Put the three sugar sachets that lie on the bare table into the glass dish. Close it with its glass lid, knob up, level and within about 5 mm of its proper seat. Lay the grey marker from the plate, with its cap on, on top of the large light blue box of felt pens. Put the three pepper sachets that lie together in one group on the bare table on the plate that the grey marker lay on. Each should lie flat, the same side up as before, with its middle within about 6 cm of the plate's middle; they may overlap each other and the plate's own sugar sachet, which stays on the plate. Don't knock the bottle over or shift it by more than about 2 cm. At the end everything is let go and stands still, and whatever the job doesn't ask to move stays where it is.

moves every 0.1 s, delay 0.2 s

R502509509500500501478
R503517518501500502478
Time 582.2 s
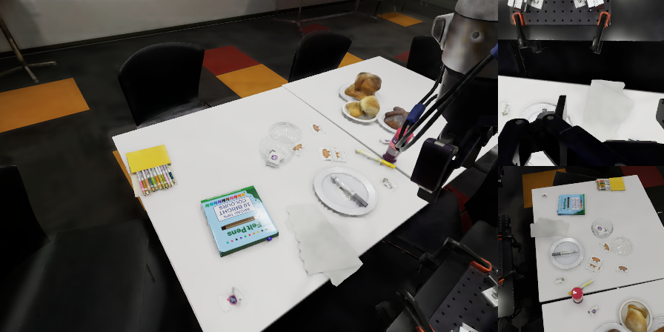C546 R574570310525596493421516441087e657478257

R506532533501500503482
R507539540501500504492
R508544545501500505500
R508544546502500505500
R507543545502500505500
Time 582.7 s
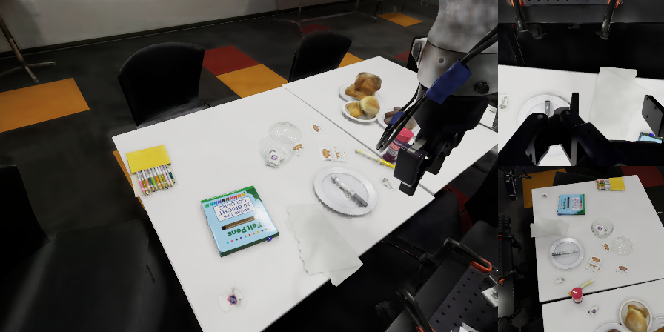C546 R577586327520598494420513442065e652476263

R507544545502500505500
R508544546501501505500
R508543545501500504500
R508542546502500504500
R506542546502500505500
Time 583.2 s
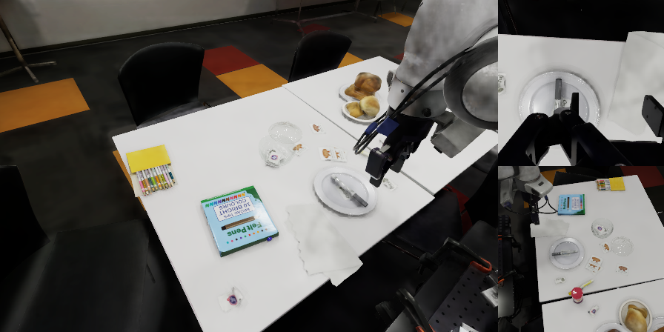C546 R581608350511599496419507442065e640475281

R507543545502500505500
R507543545501500505500
R506536539501500504500
R504530533501500503500
R502520523501500502500
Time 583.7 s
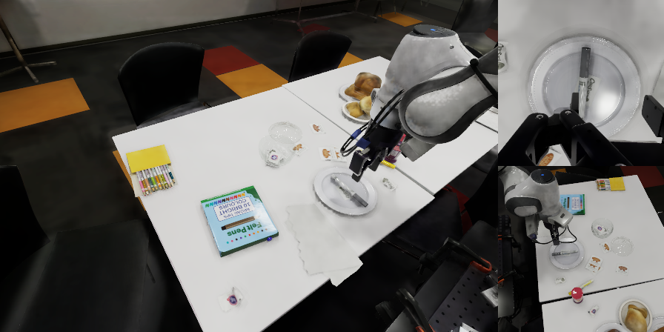C546 R585630372503600499418502443065e630481304

R501516517501500502500
R501507509
R501502503
hold
hold
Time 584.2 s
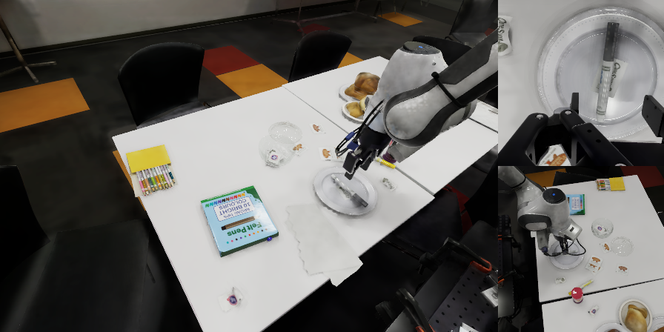C546 R586637380500600500418500443065e626486315

hold
R500510497500502500468
R500521496499504500468
R500530496500504500472
R500529498500504500482
R500525500501502500492
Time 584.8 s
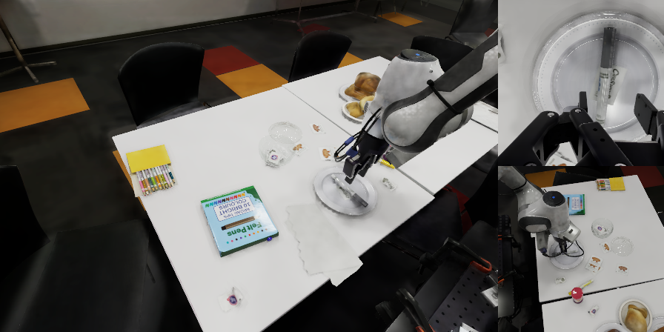C546 R586644378500600499416500446042e624488318

R499523501
R500518503
R500513502
R500506502
R500505501
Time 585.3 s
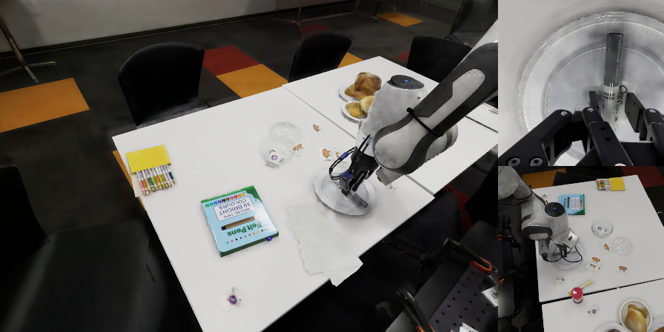C546 R586654377500600500415500448034e620494325

R499503501500500500466
R500502501500500500466
R500502501500500500470
R502502501500500500480
R502502500500500500486
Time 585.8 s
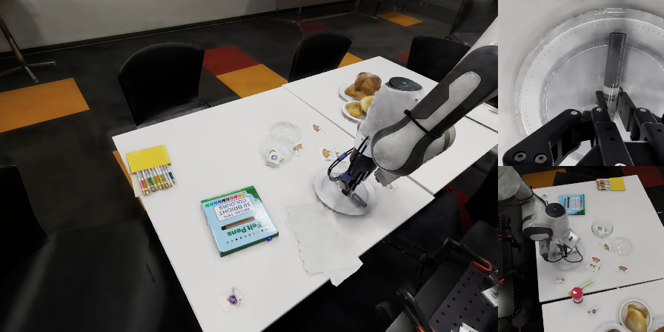C546 R585655378500600500415500448014e619495325

R501502500500500500486
R501502500500500500486
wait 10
R499491499
R497481499
R481469494500496500490
R467464489500493500490
R453477483500489500490
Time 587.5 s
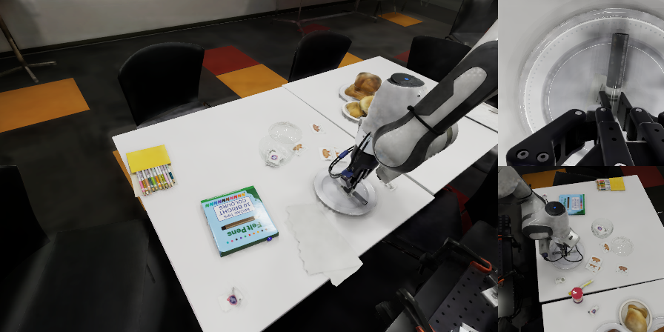C546 R583649377500600500416500446014e619493323

R450489484500487500490
R445498484500486500490
R441498484500486500490
R439498482500485500490
R440498482500485500490
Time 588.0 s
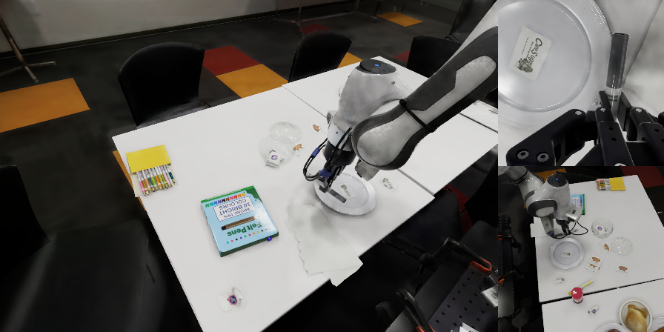C546 R557643368500600500432500427014e614492317

R441498483500486499490
R440498483500486499490
R443498484500486500490
R448499486500487500490
R454501488500487500490
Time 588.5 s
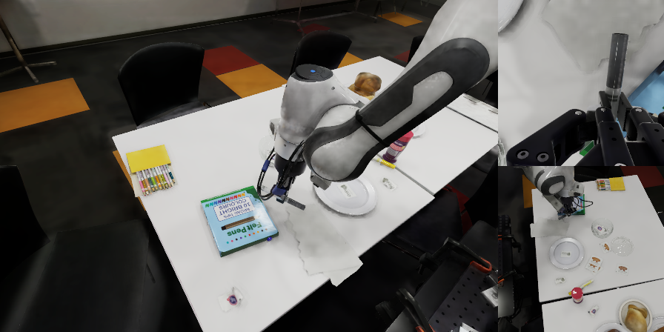C546 R526643357500600500454500411014e602499317

R454504487500486500490
R465512490500492500490
R476517495
R489514500
R495508500
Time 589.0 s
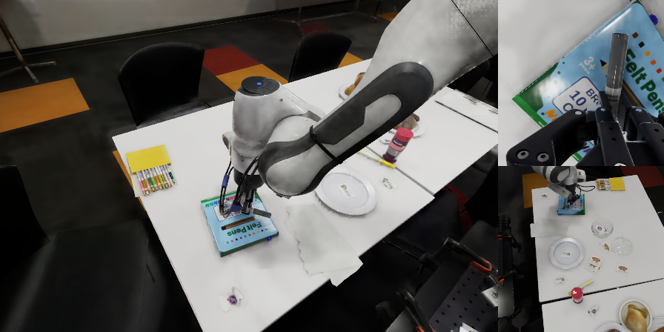C546 R507649351501600499470499405014e593508318

hold
hold
hold
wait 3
R499499500500500500522
R499498500500500500522
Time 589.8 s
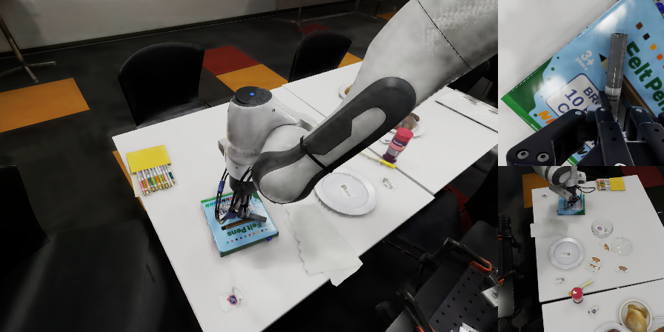C546 R506651351500600500470500405014e591511318

R499498500500500500522
R500498500500500500513
R500488497
R500478494
R498472474500491500513
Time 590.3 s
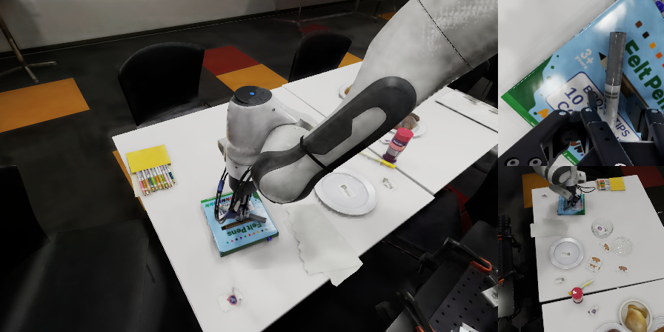C546 R506650351500600500470500405036e592509317

R497474457500483500513
R497487444500478500509
R497495444500477500500
R496501441499476500500
R495500438500475501500
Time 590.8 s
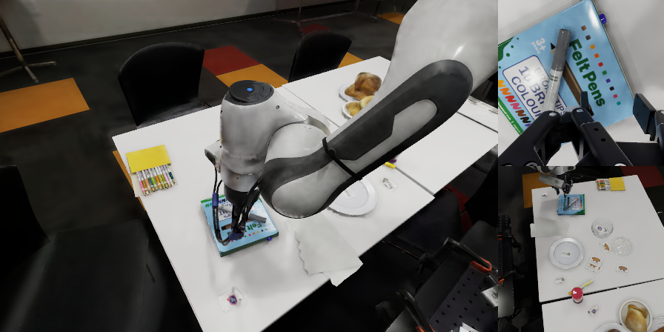C546 R504640330501600500500500400049e594502310

R495498444500478501500
R497498453500481500500
R498500470500487500500
R498500479500491500500
R499500490500496500500
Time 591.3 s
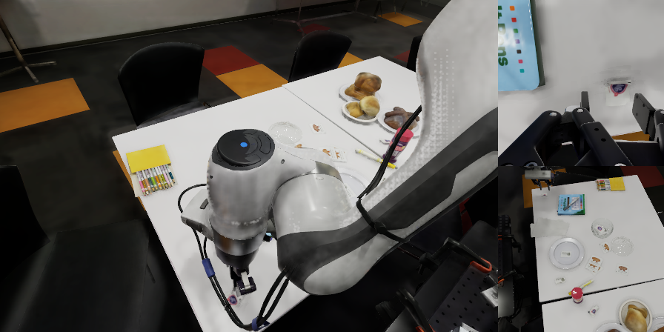C546 R502640303500600500536500407049e593500304

R499499497
hold
hold
hold
hold
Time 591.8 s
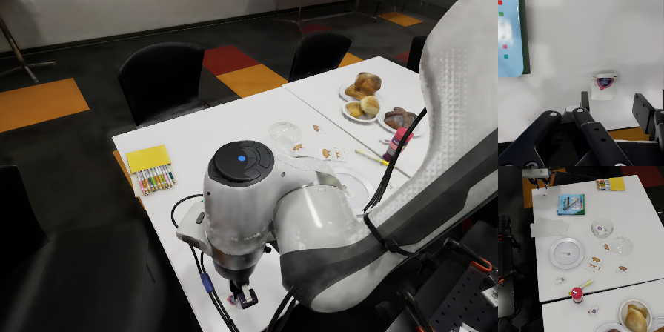C546 R502640300500600500540500408049e591501303

R498511499
R497522498499499500500
R494530497
R494529498500499501500
R496522499
R498520500
R498514502
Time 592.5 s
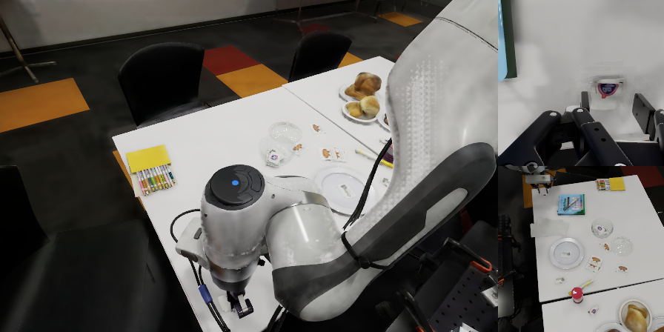C546 R501652299500600499541499409049e587507305

R498511501
R499506500
R499505500
R499505500
R499506500
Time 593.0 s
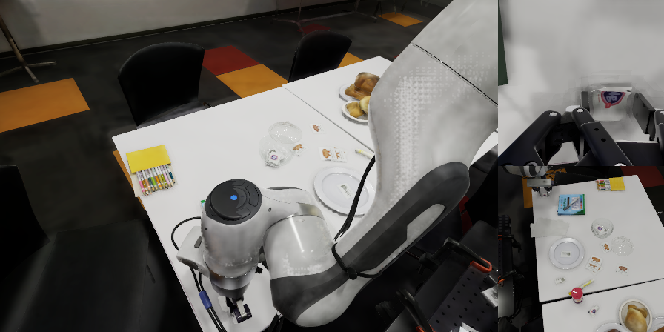C546 R501657299500600499541499409049e584510305

R500507500
R500508500
R500507500
R500507500
R500507500
R500507500
R500507500
R500507500
R500507500
R500507500
R500507500
R500507500
R500507500
R500507500
R500507500
R500496500500500500510
R500485500500500500510
R500471500500500500507
R502463500
R503469500500498500490
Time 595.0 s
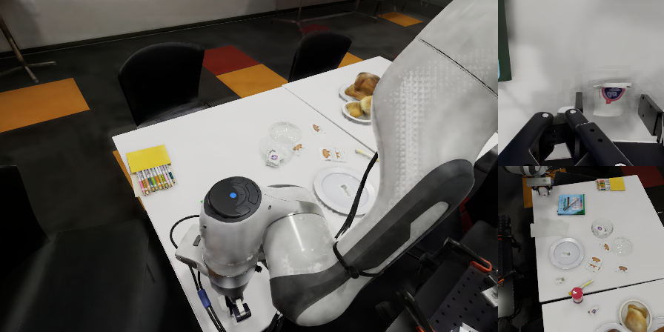C546 R500651299500600500541500409059e586508305

R502477499499497500490
R501487499499495500493
R501493499500492499500
R501499499500495500500
hold
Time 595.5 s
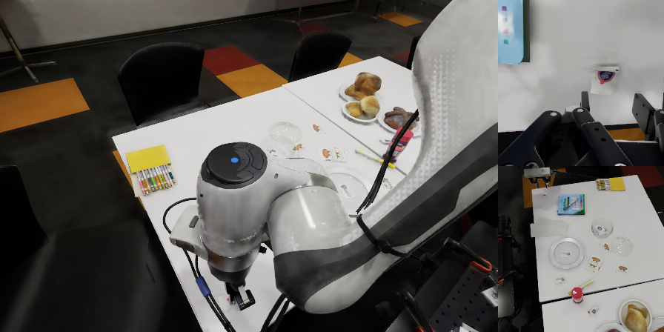C546 R501640299500600500549500413048e591501304

hold
hold
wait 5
R500511500500503500500
R500521500500506500500
R499529501500508500500
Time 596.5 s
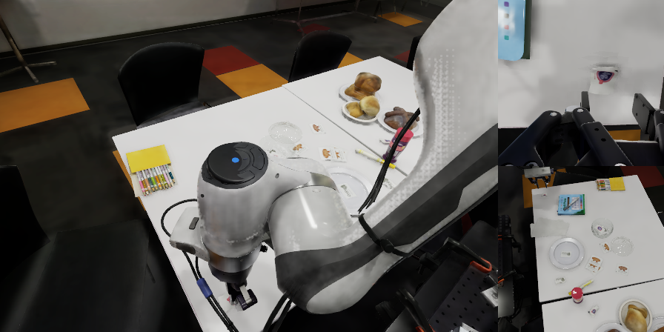C546 R501641299500600500548500412048e591502304

R498528501501508500500
R498522502501504500500
R498520500
R498514502
R499510502
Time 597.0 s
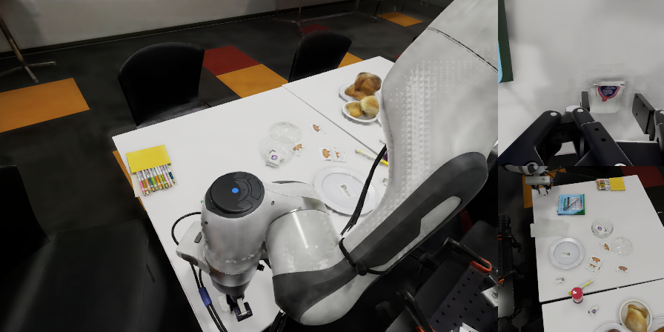C546 R501654299500600499539500408048e586508305

R499506501
R499505500
R499505500
R499506500
R500507500
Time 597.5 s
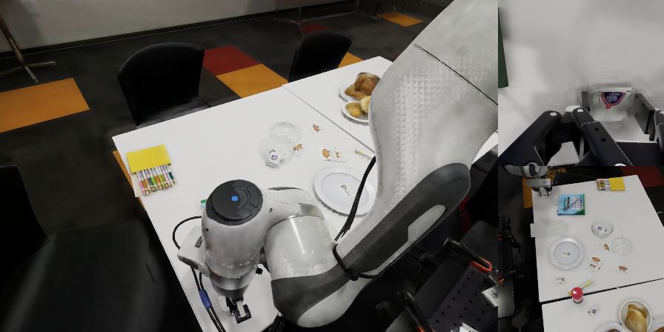C546 R501657299500600500539500408048e584510305

R500508500
R500507500
R499507500
R499507500
R500507500
R500507500
R500507500
R500507500
R500507500
R500507500
R500507500
R500507500
R500507500
R500507500
R500503500
R500499500
R500499500500500500460
R500500500500500499460
R500500500500500499464
R500500500500500500474
R500500500500500500476
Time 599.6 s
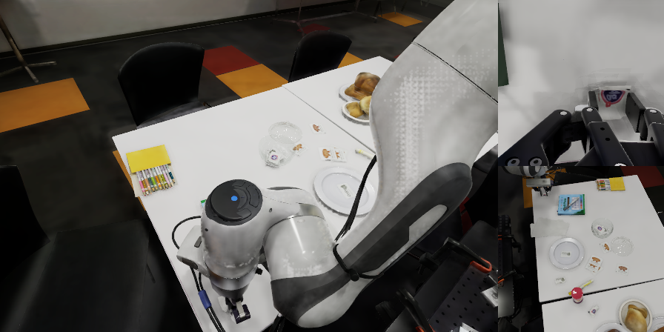C546 R501656299500600500539500408033e584510305

R500500500500500500476
R500500500500500500476
hold
hold
R500499500
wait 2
R501487500
R501476501
R505459512500501500490
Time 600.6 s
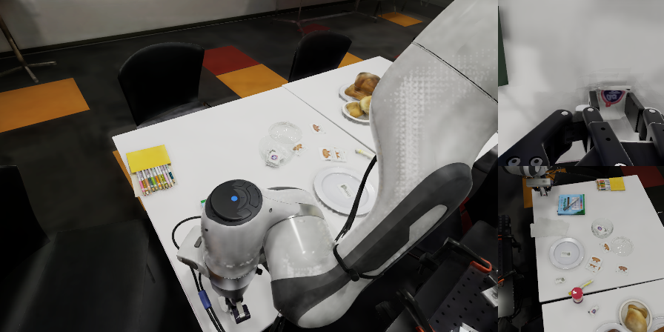C546 R500655299499600500539500408033e586508305

R508452522500502500490
R514464540499506500490
R518479549499510499490
R519497557499512500490
R519500560500511500490
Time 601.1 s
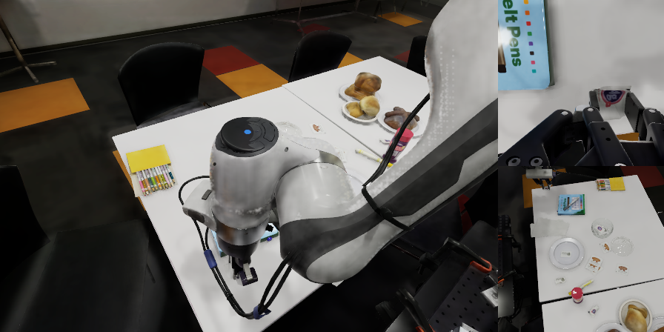C546 R505637314500600500530500405033e596498307

R519499561500510500490
R519499561499511500490
R518499562499511500490
R517501562499511500490
R516501562500511500490
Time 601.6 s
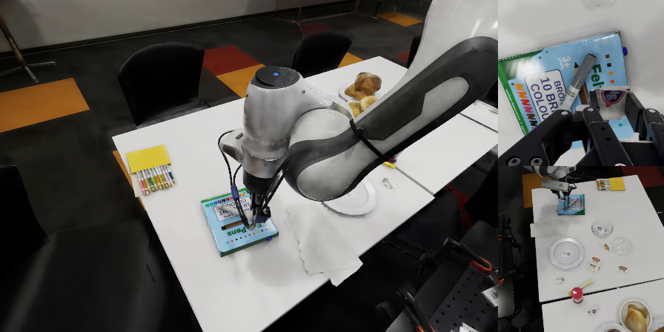C546 R516636348500600500509500400033e602498316

R517501562500510500490
R517500561500510500490
R517501562499511500490
R516501562499511500490
R516501561500510500490
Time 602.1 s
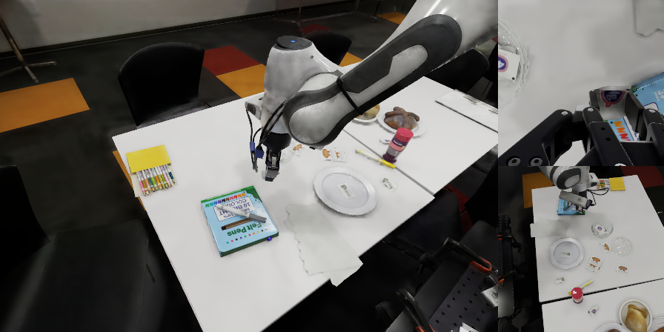C546 R526637381500600500488500401033e606504326

R515505556500510500490
R514509552499511500490
R509521540499508500490
R506530530500503500490
R500528513
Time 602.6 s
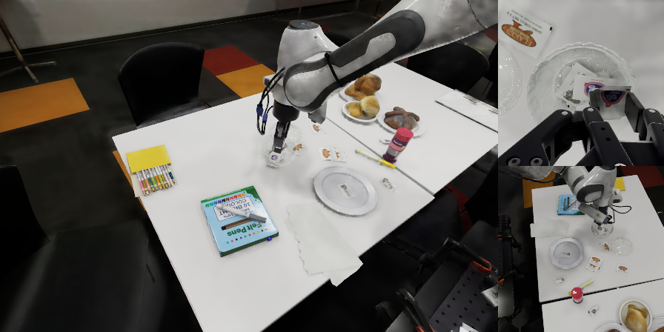C546 R534641409500600500469500405033e606514336

R499520507
R499506502
R499502501
hold
hold
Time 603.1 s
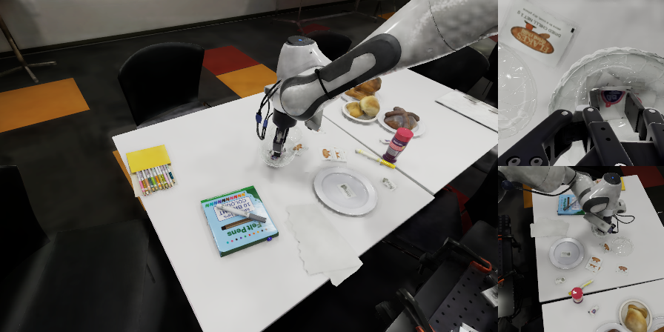C546 R535650412500600500469500405033e605522340

hold
R499500501500500500514
R499499501500500500513
R500499501500500500513
R500499500500500500506
R500488499
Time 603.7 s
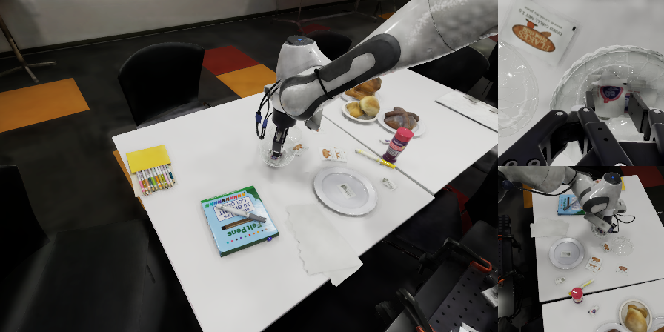C546 R534650413500600500469500405046e605521339

R500477499
R507468497500502500500
R513468494
R529482490499506500500
R540493486499510500500
